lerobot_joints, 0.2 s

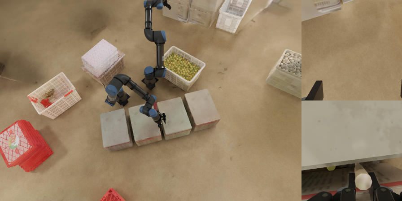R joints -75 -111 -107 -40 94 -37, 598 -23 250, 16 17 -97, 90 -42 8, 17. L joints 41 -126 -34 -87 70 41, -530 865 610, -9 49 -87, 99 15 -1, 87. Camera 1175 -363 2165, -41 19 -89, 54 84 -7
{"right_j1.pos": -74.8, "right_j2.pos": -111.0, "right_j3.pos": -106.6, "right_j4.pos": -39.9, "right_j5.pos": 94.0, "right_j6.pos": -37.3, "right_grip.pos": 19, "left_j1.pos": 41.2, "left_j2.pos": -126.3, "left_j3.pos": -34.1, "left_j4.pos": -87.0, "left_j5.pos": 69.9, "left_j6.pos": 41.1, "left_grip.pos": 100}

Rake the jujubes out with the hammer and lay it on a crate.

{"right_j1.pos": -74.1, "right_j2.pos": -111.1, "right_j3.pos": -108.4, "right_j4.pos": -38.4, "right_j5.pos": 93.9, "right_j6.pos": -36.1, "right_grip.pos": 0, "left_j1.pos": 41.2, "left_j2.pos": -126.3, "left_j3.pos": -34.1, "left_j4.pos": -87.0, "left_j5.pos": 69.9, "left_j6.pos": 41.1, "left_grip.pos": 100}
